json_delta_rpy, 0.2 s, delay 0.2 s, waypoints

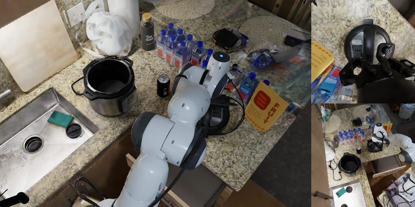R 671 -128 235, 0 0 -100, -13 99 0, 56. Camera -153 -152 1422, 53 18 -83, 31 -95 -1

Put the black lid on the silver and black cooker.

{"arm": {"position": {"x": 0.7, "y": 0.0, "z": -0.5}, "rotation": {"roll": 0.0, "pitch": 0.2, "yaw": 0.0}, "grip": 0.00}}
